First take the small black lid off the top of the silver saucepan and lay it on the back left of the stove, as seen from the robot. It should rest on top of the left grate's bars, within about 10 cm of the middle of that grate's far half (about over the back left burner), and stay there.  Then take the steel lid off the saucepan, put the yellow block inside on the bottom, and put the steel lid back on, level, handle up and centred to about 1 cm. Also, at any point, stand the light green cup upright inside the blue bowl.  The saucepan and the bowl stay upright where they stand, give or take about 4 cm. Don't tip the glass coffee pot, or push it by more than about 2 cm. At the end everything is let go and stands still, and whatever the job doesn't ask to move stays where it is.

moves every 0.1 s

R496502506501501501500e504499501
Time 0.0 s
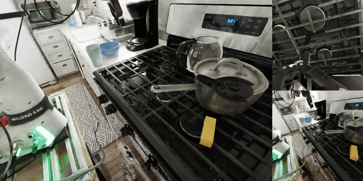C538 R479533415526596493473514595088e388431332

R483508523502503505500e515498506
R464516547504507510500e531497514
R441525572505512516500e547497525
R421532588504516521500e559500539
R406539592500519524500e564505553
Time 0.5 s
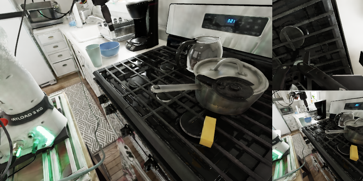C538 R460540433513599497482505598088e397430337

R399542586496520525500e561511563
R403542573492520523500e552517567
R417537556490517519500e541519562
R442526539491513514500e529517549
R469513524494509509500e518512531
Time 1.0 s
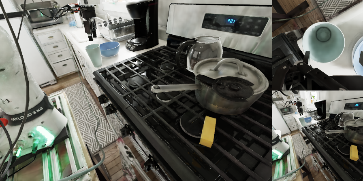C538 R426555455489599490499510600088e411434355

R488502513496506506500
R498495506497504503500
R500493503498503502500
R499493502498503502500
R499494501498502502500
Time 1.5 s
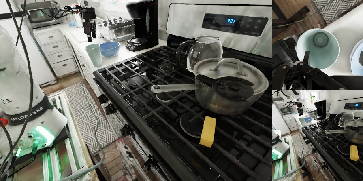C538 R425556457486598489501511599088e413435359

R499495501
R499497501
hold
hold
hold
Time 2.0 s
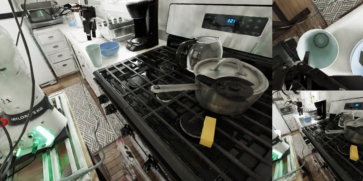C538 R425555457484598488502513599088e414436359

hold
hold
hold
hold
R501509501500500500472
R501516502500500500472
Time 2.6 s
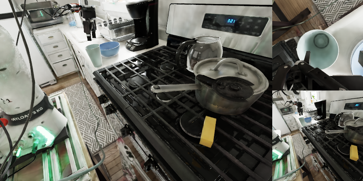C538 R424556457484598487502513599081e414436360

R501521503500500500474
R501522505501500499484
R502520505502500498493
R503517505
R504515504502499497500
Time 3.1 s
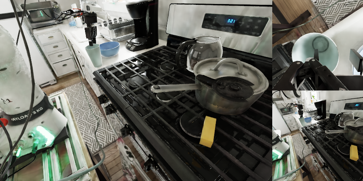C538 R423562458482597487503514599059e416438363

R505513503501499497500
R505513502501499497500
R505513503502499497500
R506510503502499497500
R506508502502499497500
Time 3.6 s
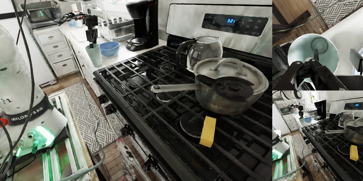C538 R423565458482597487503514599059e417439365

R505505502502499496500
R505504502502499496500
R505503501502499496500
R505503501502499497500
R504503500
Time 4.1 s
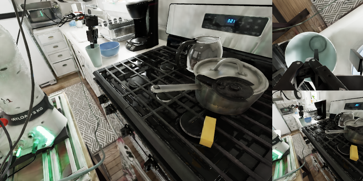C538 R424566459483598488503513599059e418439365

R502503498
R501502497
R501501498
hold
hold
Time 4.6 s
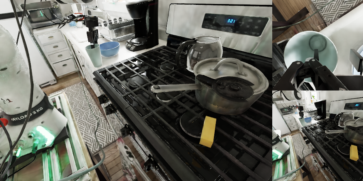C538 R425567459484598488503512599059e418439365

R500498499
R500498499
R500498499
R500498499
R500498499
R500498499
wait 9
R499500500499500500460
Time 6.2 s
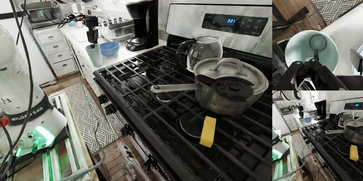C538 R425566459485598488503512599058e417439365

R499500500499500500460
R499500500499500500460
R499500500500499500460
R499500500500499500461
R499500500500499500471
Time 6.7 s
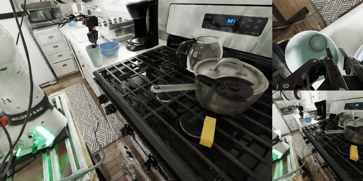C538 R425566459485598488503512599014e417439365

R500500500499500500481
R500500500499500500490
R501500500500500500495
R501500501500500500495
R501500501500500500495
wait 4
R501487501
R501474501
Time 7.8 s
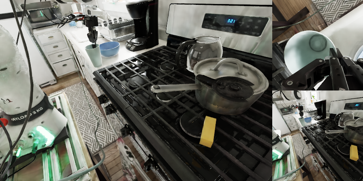C538 R425566458485598488503513599004e417438364

R501455502
R500441504
R501441514
R502448523
R503464530
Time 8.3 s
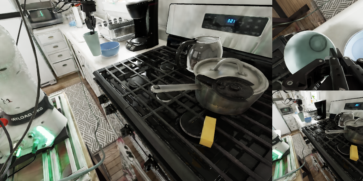C538 R427547462488598488502513599004e414436360

R504479532500501503496
R504490531500501503495
R502499525499500503495
R502502523
R501503521
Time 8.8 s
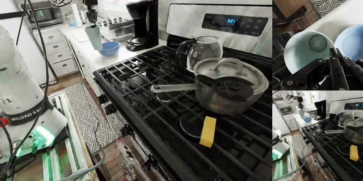C538 R430542469486598488502512599004e417438364

R501501520
R500501519
R499500518
R498501518
R498501518
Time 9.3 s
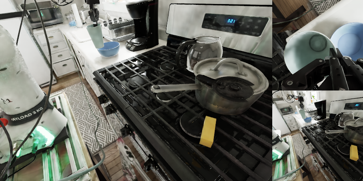C538 R431541473486598488502512599004e419440367

R498501516
R497502513
R497503511
R496503509
R496503508
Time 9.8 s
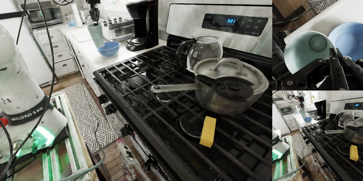C538 R432541475485598488502512599004e420441369

R496503507
R496502507
R496502506
R498502504
R500501502
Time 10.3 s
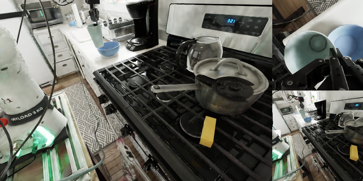C538 R430541477485598488502513599004e420442370

hold
R502500499
R502499499
hold
hold
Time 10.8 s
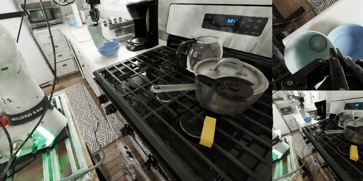C538 R431542477485598488502513599004e421443371

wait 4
R502499510500492500496
R504499522500484500496
R505500533500477501496
R505504541500474501496
R506510545500473502496
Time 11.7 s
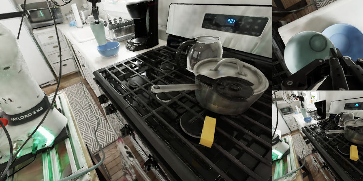C538 R432540482489598485485513598004e422446376

R506514547500472503496
R506522546500479503496
R506527545500486503496
R505536537501492503496
R504539528501496503496
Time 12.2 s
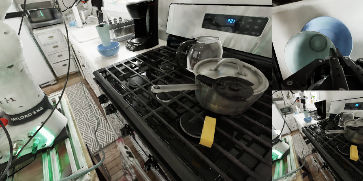C538 R434549496492598482462514592004e425460390

R503532519501497502496
R503527515502498502496
R502522513503498501496
R501520511503498501496
R501518510503498501496
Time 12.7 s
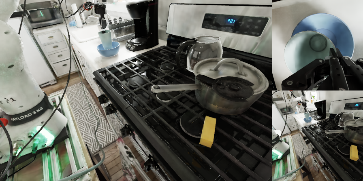C538 R434558498491598480462515591004e426467394

R501516509503498500496
R501514509503498500496
R501513508503498500496
R501513507503498501496
R501513507503498501496
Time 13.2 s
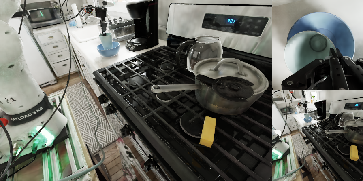C538 R434562499491598480462515591004e427468395

R501513506503498501496
R501510506503498500496
R501507506503498500496
R501505505503498500496
R500504505503498500496
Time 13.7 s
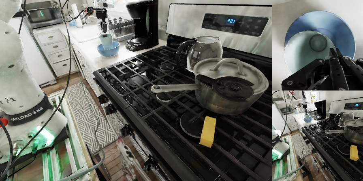C538 R434564499491598480462515591004e427469395

R500504505503498500496
R500504505503498501496
R500504503
R500503501
R500502499
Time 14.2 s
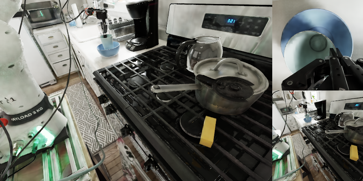C538 R434565501492598483460513591004e427469396

hold
hold
hold
R500499499500501500540
R500499499500501500540
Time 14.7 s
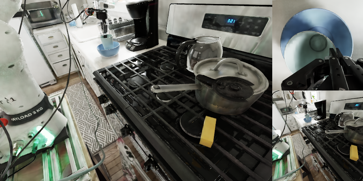C538 R434565501492598483460513591009e427469395

R500499499500501500539
R499498499500501500530
R498498499500500500521
R498497499500500500512
R498485499501502500500
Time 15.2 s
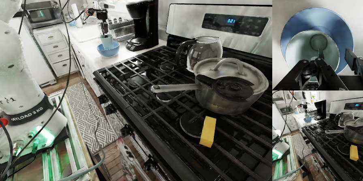C538 R435565501492598483460512591044e427468395

R498472499502504499500
R501462490503506498500
R503457480503508498500
R506461469503508498500
R508467462503508498500
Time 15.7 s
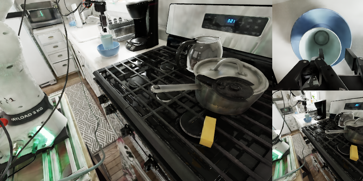C538 R437553497493599488465509593044e426459388

R508474458503508498500
R508478456503508498500
R507480456503508498500
R507479456503508498500
R506479456503507498500
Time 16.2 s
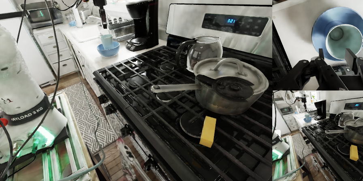C538 R442544483495600492473507596044e423446374

R506478457504507498500
R503484469503505498500
R503485472503505498500
R502487476503504499500
R502488478503504499500
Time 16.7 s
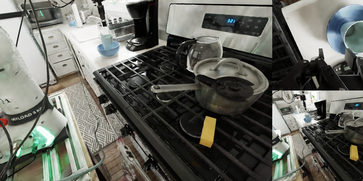C538 R445539472498600495480504598044e418438362

R502490485503503499500
R501490487503503500500
R501491490502502500500
R501491491
R502491493502501500500
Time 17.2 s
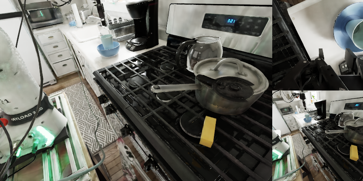C538 R447536466499600496483503599044e415435357

R502492494
R502492494503501500500
R502492494
R502492495
R501493498
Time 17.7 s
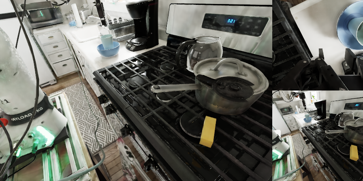C538 R448535462500600498485502599044e412433353

R500494501
R499495504
R499496505
R500496504
R500497503
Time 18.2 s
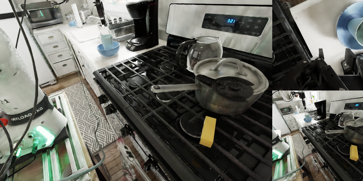C538 R447534462499600499485501599044e412433352

R501498503
R500498503
R500499503
R500499503
R500499502
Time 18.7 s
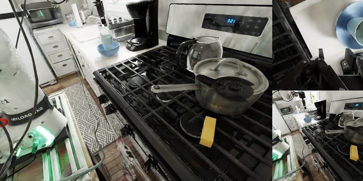C538 R448534463499600499484500599044e412433352

hold
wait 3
R512502496499502500500e504501501
R547505482499508501500e510501499
R596510456499515501500e519502496
R646515421499522501500e528502490
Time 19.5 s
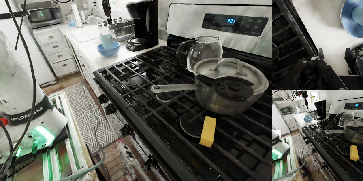C538 R463534456499600499494501600044e414433351

R618514432500518501500e523502492
R631517402500522501500e526502487
R579513434501515500500e516501491
R599515396501520500500e518501484
R566512423501514500500e512501488
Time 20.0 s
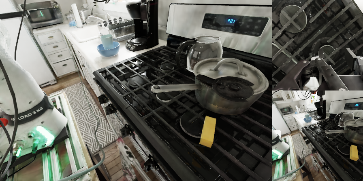C538 R509538422497600499520501598044e424434346

R585515375501521499500e515501480
R557513408501515499500e510500485
R565515365501521499500e512500477
R540512405501515499500e507500484
R541514371500519499500e508500478
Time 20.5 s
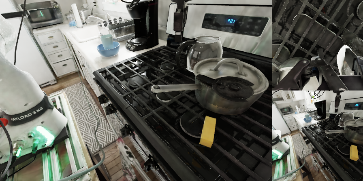C538 R535542376497600500543501590044e429434339

R532515355500521499500e507500475
R520512389500516499500e505500481
R511512396500514499500e503500482
R503509432500510499500e501500488
R500508464500506499500e499499494
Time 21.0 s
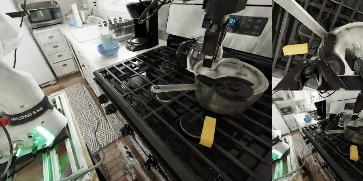C538 R543544333497600500560502580044e432435332

R498506486500503499500
R498506500
R498505504
R498505503
R498505502
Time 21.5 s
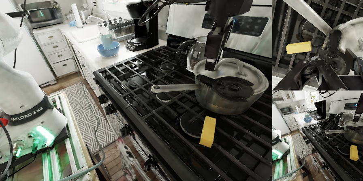C538 R543545331497600500561502579044e432435331

R498504501
R498503500
hold
hold
hold
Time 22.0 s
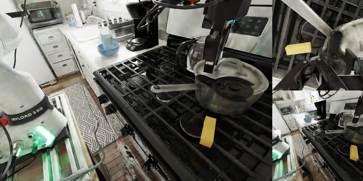C538 R543546331498600500561501579044e432435331

R499498500
R499498500
R499498500
R499498500
R499498500
hold
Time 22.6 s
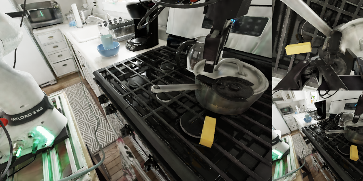C538 R543546331498600500562501579044e431435331

hold
hold
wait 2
R499508506500505500500
R499514510500510500500
R500516511500510500500
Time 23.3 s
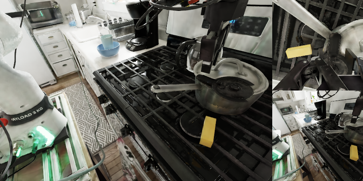C538 R542547333498600500566501575044e431435332

R501519509500507499500
R503519505500504499500
R505519502
R506518500
R506517500
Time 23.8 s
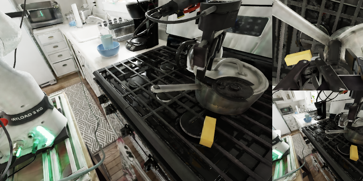C538 R541552335499600500569501572044e432435332

R506516501
R506515501
R506515501
R506512501
R506509502
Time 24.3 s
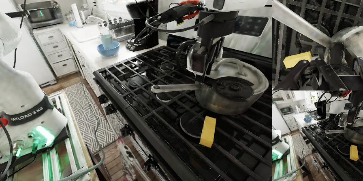C538 R541555334499600500570501572044e434436332

R507507502
R507505502
R506505502
R506505502
R506505502
R505504501
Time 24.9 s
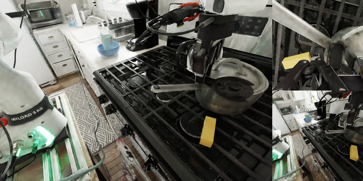C538 R541557335499600500570501572044e434436333

R505502501
R504499500
R504498499
R502498499
hold
